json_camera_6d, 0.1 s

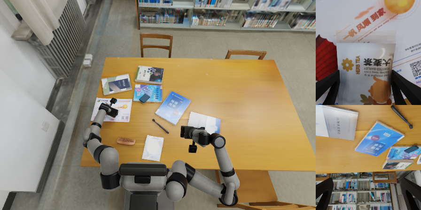R 198 152 1014, -1 -7 100, -100 -6 -1, 89. L -377 66 1421, 13 22 97, 92 34 -20, 68. Camera 1287, 2 -52 -85
{"right": {"position": [0.198, 0.152, 1.014], "rotation": [-0.063, 0.996, 0.065, -0.998, -0.062, -0.013], "gripper": 0.089}, "left": {"position": [-0.377, 0.066, 1.421], "rotation": [0.370, -0.915, 0.163, 0.920, 0.336, -0.201], "gripper": 0.068}}

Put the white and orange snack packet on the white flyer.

{"right": {"position": [0.198, 0.152, 1.014], "rotation": [-0.063, 0.996, 0.065, -0.998, -0.062, -0.013], "gripper": 0.089}, "left": {"position": [-0.380, 0.070, 1.426], "rotation": [0.371, -0.915, 0.158, 0.921, 0.341, -0.186], "gripper": 0.064}}
